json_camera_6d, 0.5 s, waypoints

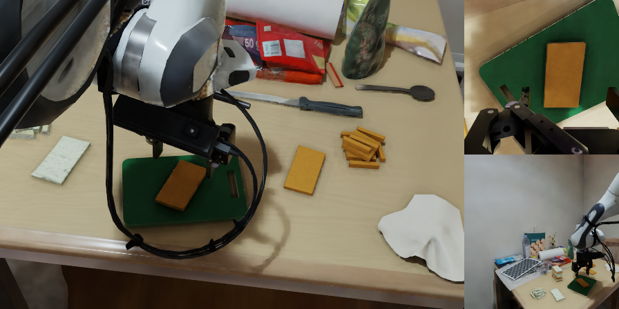R -73 13 882, -8 65 75, -93 -32 18, 82. Camera 743, 8 -65 -75
{"arm": {"position": [-0.073, 0.013, 0.882], "rotation": [-0.360, 0.684, -0.634, -0.929, -0.324, 0.178], "gripper": 0.082}}

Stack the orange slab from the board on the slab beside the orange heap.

{"arm": {"position": [-0.078, 0.043, 0.915], "rotation": [-0.377, 0.682, -0.627, -0.923, -0.332, 0.194], "gripper": 0.082}}
